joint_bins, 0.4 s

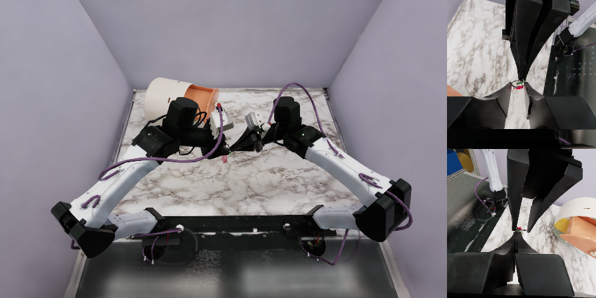R joints 33 77 65 -12 -68 -33, 208 7 294, -22 96 -15, 95 25 18, 2. L joints -39 71 75 -39 35 17, 211 33 294, 19 -86 -47, -97 -25 7, 29. Camera -113 44 852, 49 -1 -87, -1 -100 0

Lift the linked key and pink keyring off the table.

132 130 140 108 145 138 0 124 120 120 131 125 156 44
